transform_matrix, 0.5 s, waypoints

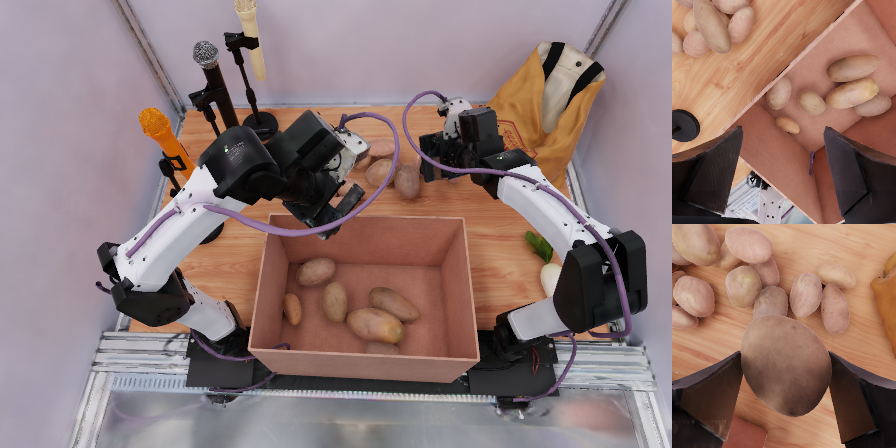R 375 -166 180, 71 29 -64, 34 -94 -5, 80. L 164 87 324, 38 -33 -86, -70 -71 -4, 80. Camera -200 15 947, 48 6 -88, 3 -100 -5
right matrix: 0.616 0.344 0.708 0.375 0.185 -0.937 0.295 -0.166 0.765 -0.051 -0.641 0.180; gripper: 0.080
left matrix: 0.599 -0.705 0.381 0.164 -0.623 -0.708 -0.333 0.087 0.504 -0.038 -0.863 0.324; gripper: 0.080

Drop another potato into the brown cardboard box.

right matrix: 0.589 0.618 0.520 0.238 0.480 -0.786 0.390 -0.109 0.650 0.020 -0.760 0.346; gripper: 0.039
left matrix: 0.655 -0.535 0.533 0.280 -0.488 -0.839 -0.242 0.100 0.577 -0.102 -0.811 0.310; gripper: 0.079
